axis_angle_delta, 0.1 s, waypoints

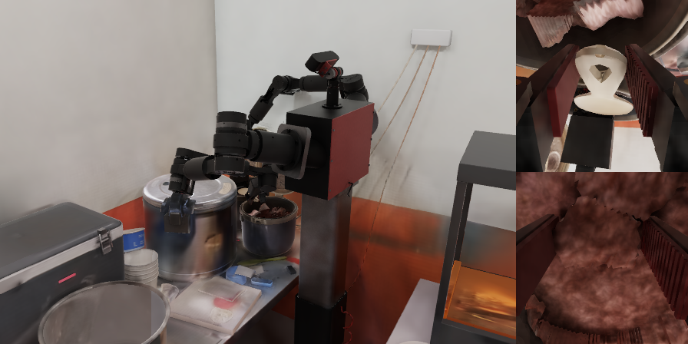R 573 -300 95, 7 -3 -100, -39 -92 1, 55. L 339 -116 233, 54 -47 -70, 56 82 -13, 31. Camera -763 1386 1045, 55 -76 -34, -81 -59 0

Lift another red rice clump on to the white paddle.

right position: 0.0 0.0 -0.2; gripper: 5.7
left position: 0.3 0.0 0.0; rotation: -0.74 -0.67 -0.04 0.8; gripper: 0.0
